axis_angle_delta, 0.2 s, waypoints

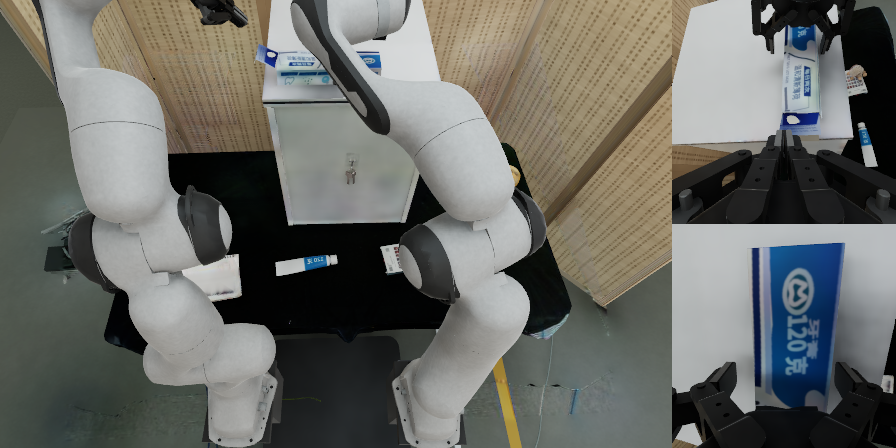R 564 2 609, 27 9 -96, -96 -4 -28, 85. L 549 195 723, 26 -53 -81, -96 -4 -28, 1. Camera -194 2 1182, 52 0 -86, 1 -100 1

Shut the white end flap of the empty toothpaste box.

right position: -0.7 -0.6 2.4; rotation: 0.93 -0.28 0.21 0.2; gripper: 8.5
left position: -0.1 0.1 -0.1; rotation: 0.11 0.97 0.23 0.6; gripper: 0.0
